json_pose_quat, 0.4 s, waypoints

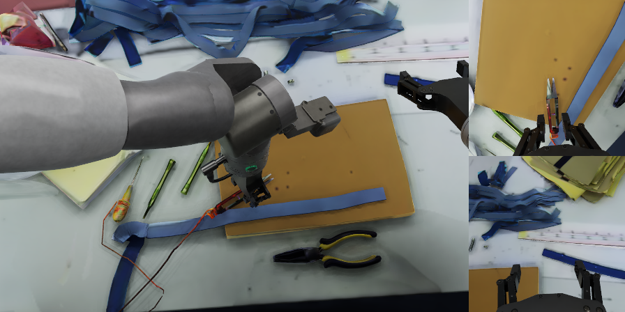R 466 -245 165, 80 7 -60, 10 -99 2, 72. L 363 16 51, 0 0 -100, -88 -48 0, 24. Camera 120 49 856, 34 -3 -94, -8 -100 0
{"right": {"position": [0.466, -0.245, 0.165], "rotation": [0.013, -0.893, -0.051, -0.447], "gripper": 0.072}, "left": {"position": [0.363, 0.016, 0.051], "rotation": [0.000, -0.859, 0.512, 0.000], "gripper": 0.024}}

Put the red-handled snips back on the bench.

{"left": {"position": [0.366, 0.009, 0.032], "rotation": [0.002, -0.858, 0.513, 0.000], "gripper": 0.025}}
